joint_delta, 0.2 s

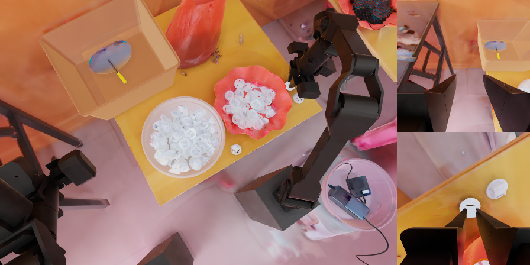R joints -43 121 90 -69 -10 77, 281 -452 26, -1 23 -97, -86 50 13, 11. L joints -1 71 74 -43 1 0, 357 221 276, 77 -3 -64, -3 -100 1, 40. Camera 131 -5 796, 22 -13 -97, -54 -84 -1

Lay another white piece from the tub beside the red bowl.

R500503490515501503489 L500500500500500500501
